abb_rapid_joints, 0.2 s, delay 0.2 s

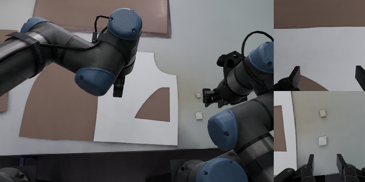R joints -70 -51 -144 -74 90 24, 242 -353 136, -1 0 -100, -9 -100 0, 40. L joints -119 -93 -120 -58 90 -115, 328 -42 122, 0 0 -100, 100 -10 0, 87. Camera 1 7 866, 36 -13 -92, -5 -99 12
T_ROB_R: MoveAbsJ [-70.4,-51.4,-144.2,-74.5,90.3,24.1], vmax, fine, tool0;
T_ROB_R: g_MoveTo 39.5;
T_ROB_L: MoveAbsJ [-119.5,-93.1,-119.5,-57.6,90.0,-114.8], vmax, fine, tool0;
T_ROB_L: g_MoveTo 87.4;

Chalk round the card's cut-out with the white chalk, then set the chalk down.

Stop;
